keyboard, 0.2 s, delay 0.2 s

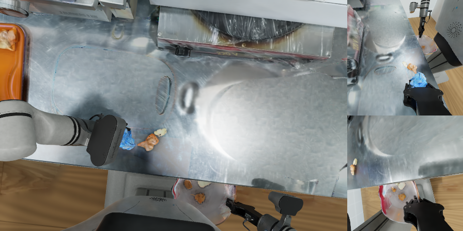R 212 869 -297, -47 87 15, 83 49 -26, 4. L -109 735 -72, 38 91 -14, -34 0 -94, 37. Camera 808, 4 100 -2, 100 -4 0

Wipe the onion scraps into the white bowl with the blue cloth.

R> x4 L> a4 w1 q1 x37
